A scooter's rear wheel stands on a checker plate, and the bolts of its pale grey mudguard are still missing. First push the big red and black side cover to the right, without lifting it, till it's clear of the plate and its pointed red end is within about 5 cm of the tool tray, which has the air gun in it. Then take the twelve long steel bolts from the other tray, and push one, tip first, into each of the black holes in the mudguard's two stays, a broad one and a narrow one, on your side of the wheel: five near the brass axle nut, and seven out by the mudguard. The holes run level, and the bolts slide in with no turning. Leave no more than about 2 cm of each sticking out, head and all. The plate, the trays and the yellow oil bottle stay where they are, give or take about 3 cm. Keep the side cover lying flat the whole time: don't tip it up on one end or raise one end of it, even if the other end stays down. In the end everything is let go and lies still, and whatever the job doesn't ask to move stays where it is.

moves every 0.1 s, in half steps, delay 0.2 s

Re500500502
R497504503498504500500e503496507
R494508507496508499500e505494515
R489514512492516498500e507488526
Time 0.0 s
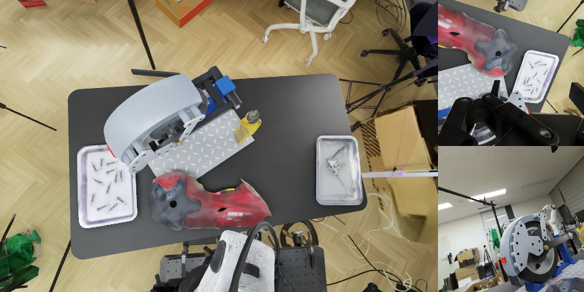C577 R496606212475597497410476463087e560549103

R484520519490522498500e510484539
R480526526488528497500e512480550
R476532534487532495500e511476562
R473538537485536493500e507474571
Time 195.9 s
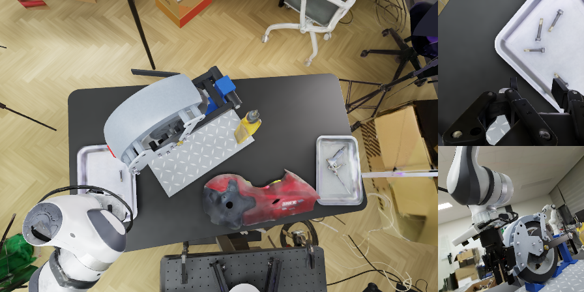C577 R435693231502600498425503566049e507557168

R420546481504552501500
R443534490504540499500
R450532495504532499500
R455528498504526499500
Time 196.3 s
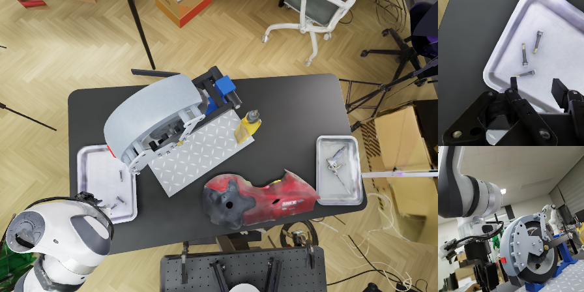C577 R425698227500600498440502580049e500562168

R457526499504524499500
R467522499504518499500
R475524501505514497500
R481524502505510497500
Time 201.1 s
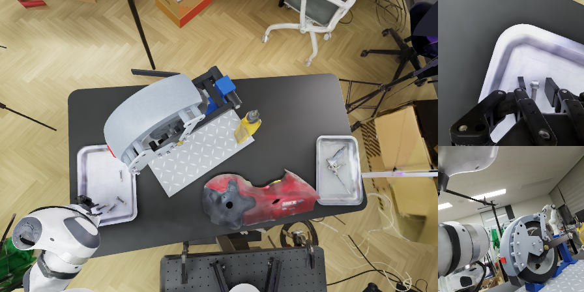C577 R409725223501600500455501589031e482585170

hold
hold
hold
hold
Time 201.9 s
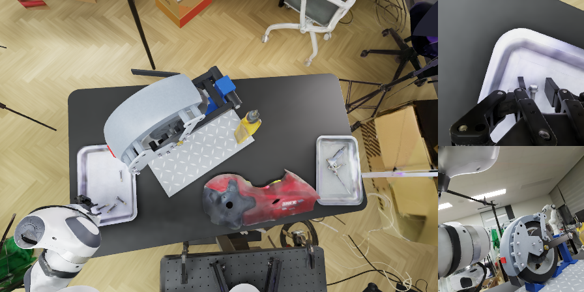C577 R408726223499600499455500590031e482585170

hold
hold
R500500500500500498468
R500500500500500498468
R500500500500500498471
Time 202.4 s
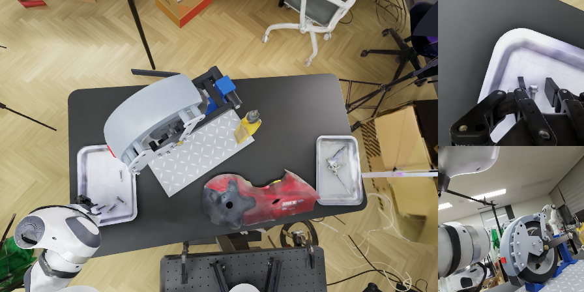C577 R408726223499600499455500589030e482585170

R500500500500500498480
R500500500500500498487
R500500500500500498487
R500500500500500498487
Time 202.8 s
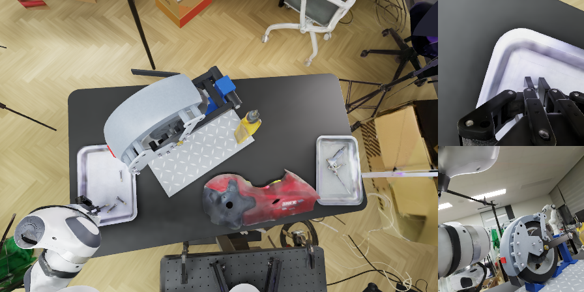C577 R408726223499600499455500589013e482585170

hold
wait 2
R504500501
R504500501
hold
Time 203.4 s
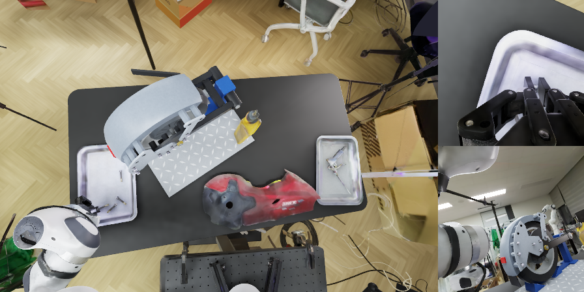C577 R407726222500600499455500589013e482585170

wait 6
R502472500
R504444501
R512418503500488500490
R520398500500478500490
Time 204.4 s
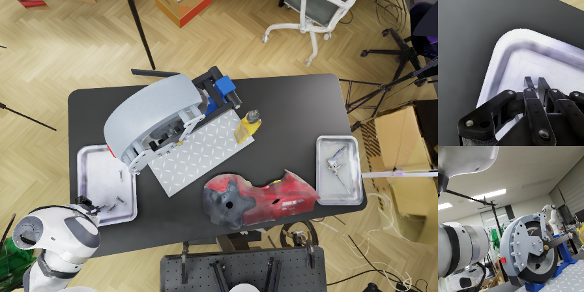C577 R408726223500600500455500589013e482585170

R541396501500464500490
R562404499500454498490
R580416501498446498490
R590426501498444498490
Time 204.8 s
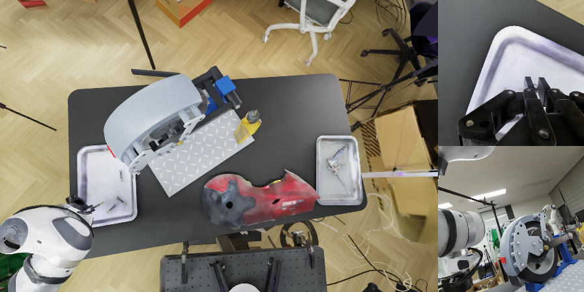C577 R407714225500600501447499585013e486579169

R594430500498442498490
R593430496498442500490
R588430490498440500490
R586428490498440502490
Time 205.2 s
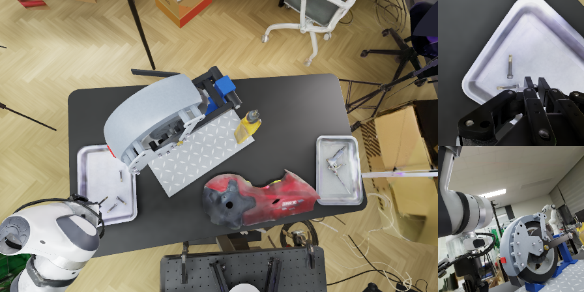C577 R417705229502600503427500569013e493569169

R584428490498440502490
R586428490500440502490
R586428492500440502490
R586430492500440502490
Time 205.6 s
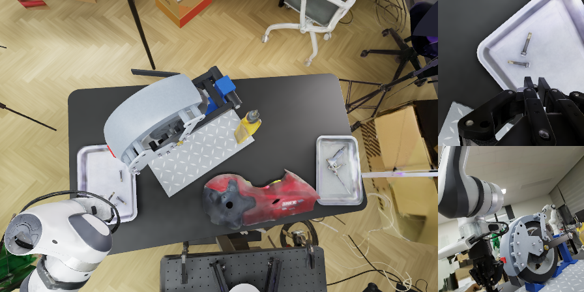C577 R427696231503600503411501546013e502561168

R584430492500440502490
R586430492502440502490
R586430492502440500490
R586430492502440500490
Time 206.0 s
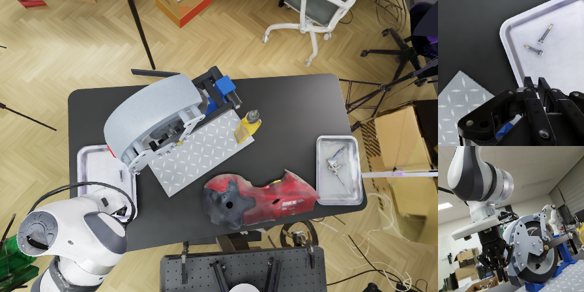C577 R437688233502600504402501521013e511554167

R584432492502438500490
R582432491502438502490
R584432492503438503490
R584434492503440503490
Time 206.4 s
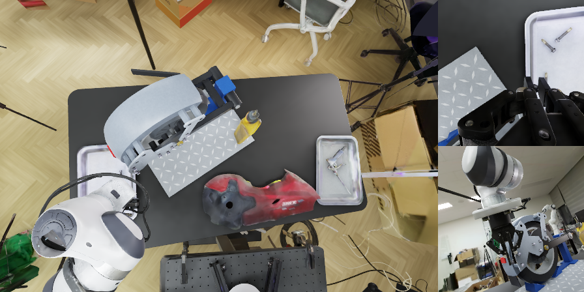C577 R448679235501600505400501494013e520549163

R582434491503440503490
R581434493502440502490
R581434495502446502490
R582434497501452504490
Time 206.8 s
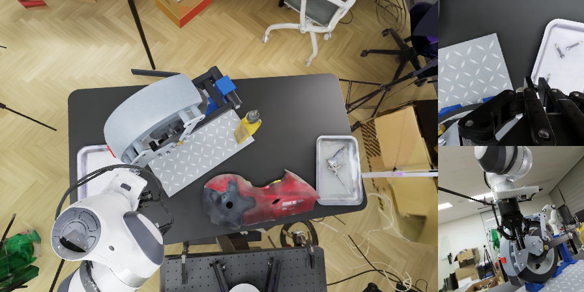C577 R458671237499600506406501466013e529545159

R567438513501466504490
R551444528501476504490
R531462519501484504490
R508476528499490504490
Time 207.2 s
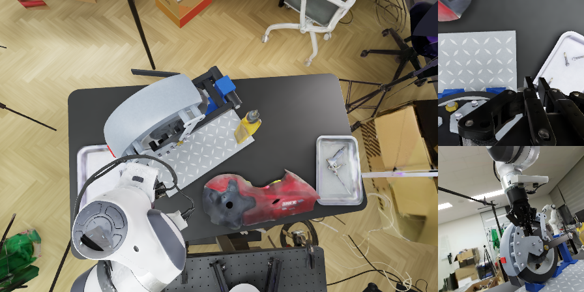C577 R469662240498600507415502448013e536542154

R491486533499492504490
R483490539499492504490
R481496539497494503490
R482500537498494502490
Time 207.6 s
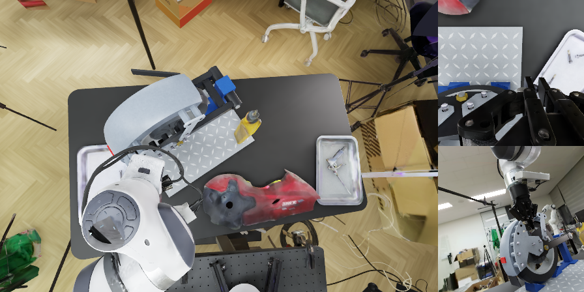C577 R471658244497600507416502446012e538542153

R481502533498494502490
R481500529500494502490
R485500521500494502490
R486498519499494504490
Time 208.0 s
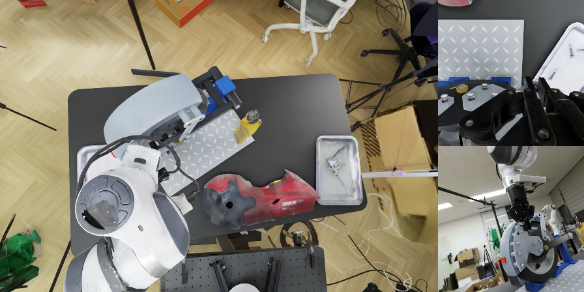C577 R469658249497600507416502446012e535543156

R486498519497494503490
R488498516497494503490
R490498516498494502490
R491500514500494502490
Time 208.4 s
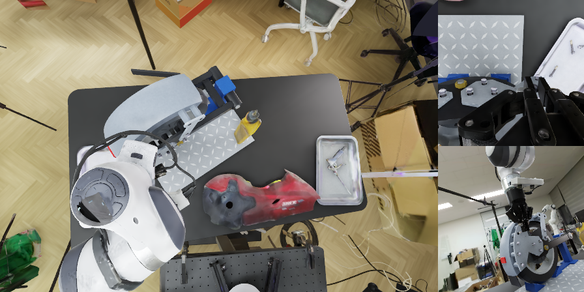C577 R467658251497600507416501446012e534543158

R493500513500494502490
R494500509499494504490
R496498507499494504490
R497498505499494504490
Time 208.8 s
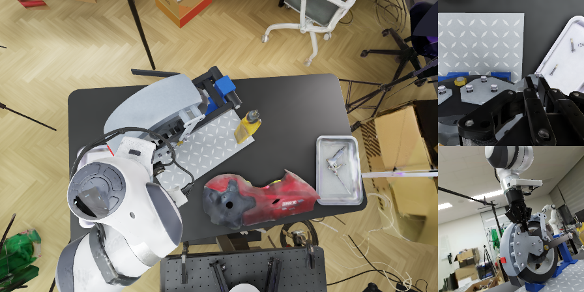C577 R466658252497600507416502445012e533544159

R497498505499494504490
R497498505499494504490
R497498505
R497498503
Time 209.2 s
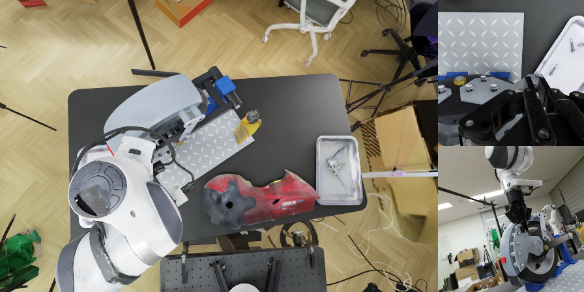C577 R466658252497600507417501445012e532544159

R496500501
R496500499
R496502499
hold
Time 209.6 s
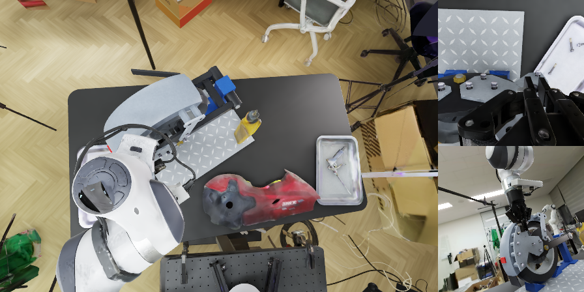C577 R466657253496600506418500443012e533544160

hold
hold
hold
hold
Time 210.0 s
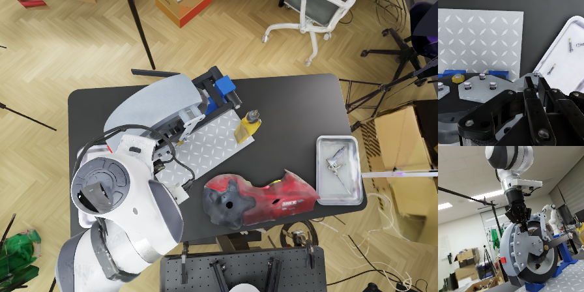C577 R466658253496600506418500443012e532544160

hold
R497500503
R494500507
R492500508
R492500510
R489500514
R488500518
R491500514
R491500514
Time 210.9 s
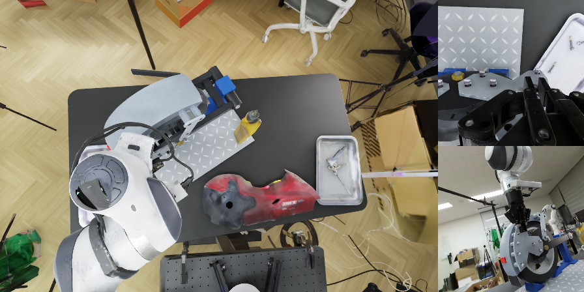C577 R465658254495600506418500443012e531544161

R491500514
R491500514
R490500516
R490500516
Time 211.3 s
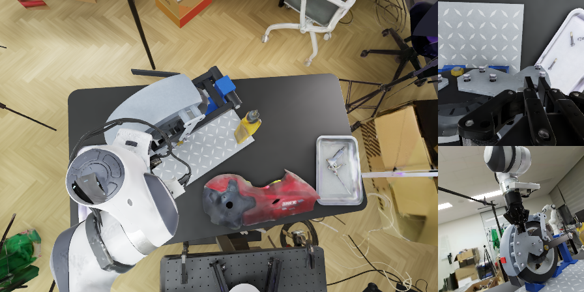C577 R464658256495600507418500443012e530545162

R490500516
R491500514
R494500511
R497500505
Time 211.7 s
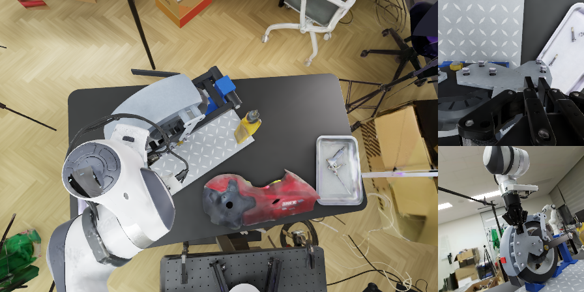C577 R462658259495600507417500444012e529546164

hold
hold
hold
hold
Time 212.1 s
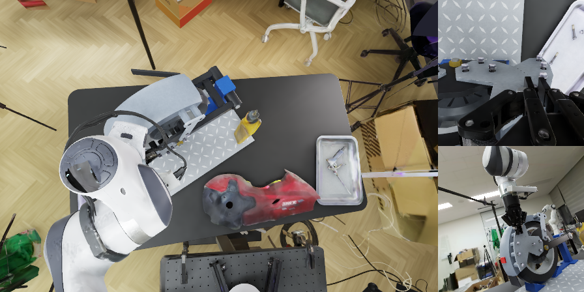C577 R461658260495600507417500444012e528547165

hold
hold
hold
hold
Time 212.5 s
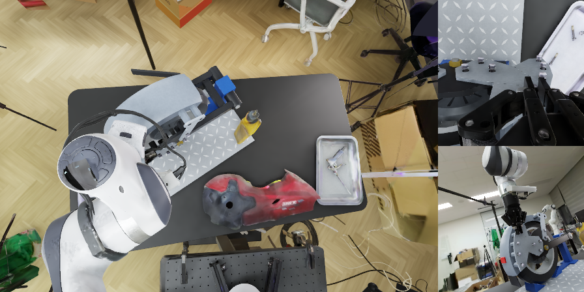C577 R461658260495600507418500443012e527547165

hold
R502500498500500498514
R502500498500500498513
R505500497500500500513
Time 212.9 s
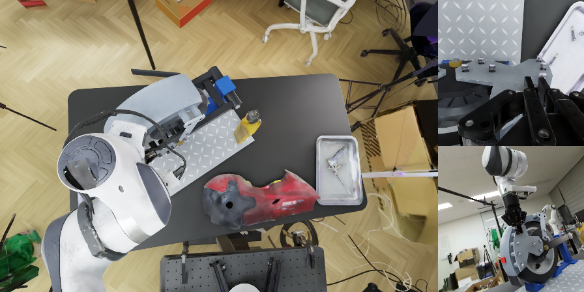C577 R461658260495600506418500443012e527547165

R506500493500500500506
R520500474
R533502452
R540510427500506500500
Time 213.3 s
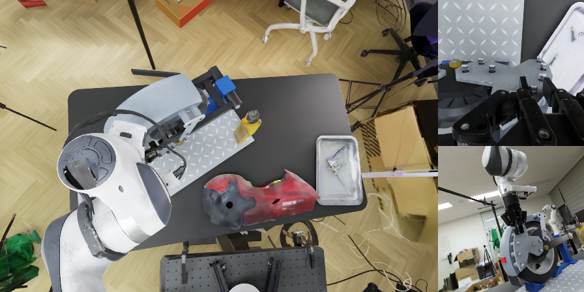C577 R461658260496600506418500443026e527547165

R542514409502510500500
R524518419504526501500
R504524435506540501500
R489526455506550499500
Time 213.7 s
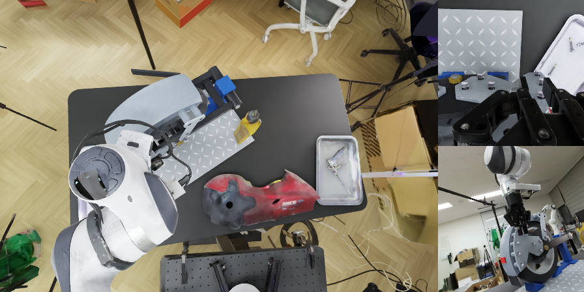C577 R465660255497600504417499444026e530546163

R483528468506556499500
R480528477506558499500
R479530483506558499500
R478534487506558499500
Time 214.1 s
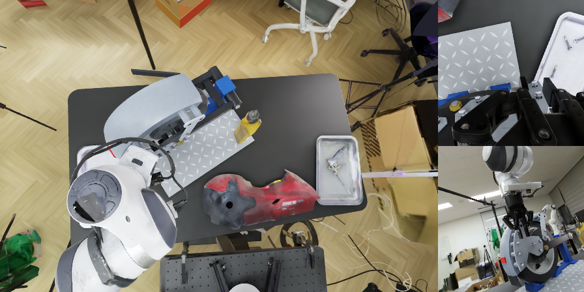C577 R463664247498600503406499466026e530545160

R476536489505558497500
R476536489505558497500
R473536492504558499500
R470532496506558499500
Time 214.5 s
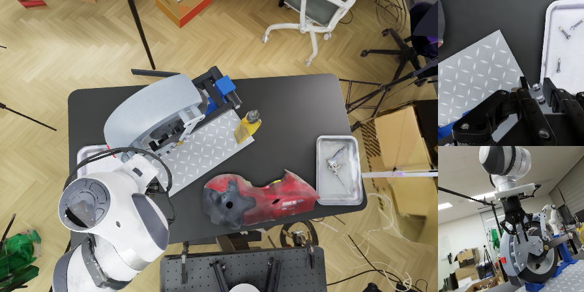C577 R460668244500600503400500494026e528545161

R470532498506558499500
R470532498506558499500
R471532500504558499500
R471532500504558499500
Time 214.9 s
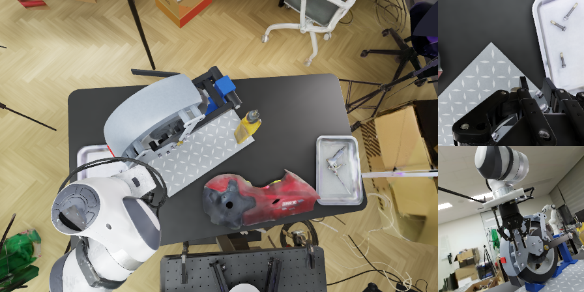C577 R457673242501600502403500523026e524547163

R471532502504558499500
R469532499504560499500
R468532497506560501500
R466532497506560501500
